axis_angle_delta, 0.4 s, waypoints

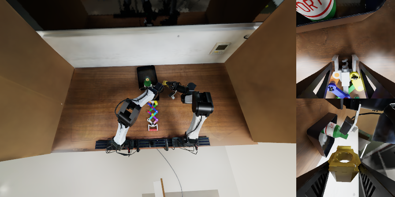R 458 -145 137, 46 89 1, -33 16 93, 61. L 379 -21 28, 25 -2 -97, -6 -100 0, 62. Camera 28 26 910, 37 0 -93, -4 -100 -1

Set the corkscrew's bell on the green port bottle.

right gripper: 2.0
left position: -0.1 0.1 -0.1; rotation: 0.53 0.81 0.25 0.2; gripper: 5.8
